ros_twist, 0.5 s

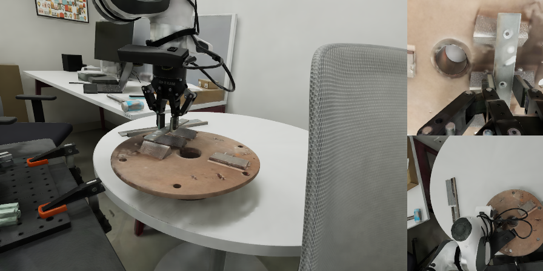R 392 -34 129, -2 0 -100, -57 82 1, 24. Camera 150 -499 298, 57 75 -34, 81 -58 9

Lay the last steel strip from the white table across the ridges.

twist: {linear: {x: 0.001, y: 0.000, z: 0.001}, angular: {x: 0.00, y: 0.00, z: 0.00}}
gripper: {position: 0.000}
